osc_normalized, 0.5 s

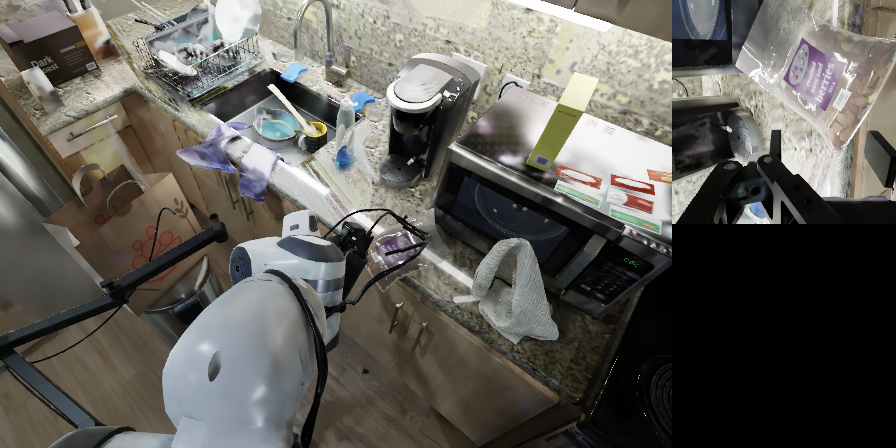R 344 -492 163, 4 -79 -61, -8 61 -79, 63. Camera -6 -142 889, 47 -39 -79, -63 -78 0

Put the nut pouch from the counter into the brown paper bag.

[0.012, 0.082, -0.205, 0.003, -0.030, -0.054, -0.44]
